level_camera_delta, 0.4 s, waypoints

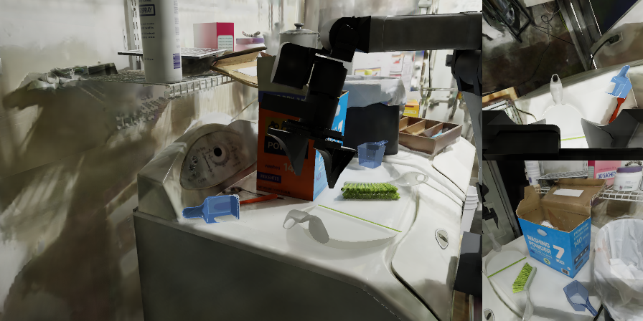R 137 250 657, -24 96 -17, -67 -4 74, 74. Camera 403, 0 32 95, 100 0 0

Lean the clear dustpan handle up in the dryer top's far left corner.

R510508493500489492500
